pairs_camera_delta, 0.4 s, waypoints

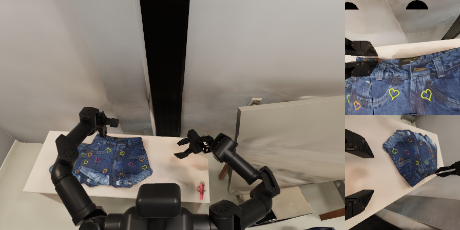R 27 214 1279, -74 27 61, 26 -72 64, 76. L -453 126 1372, -14 45 88, -13 87 -47, 10. Camera 1304, 1 -56 -83

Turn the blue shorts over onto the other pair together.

R: position x=+15 y=+16 z=-13 rotation rx=+1.0 ry=+1.5 rz=+0.8 grip=+2 | L: position x=-26 y=-1 z=+0 rotation rx=+1.6 ry=-0.4 rz=+0.9 grip=-10
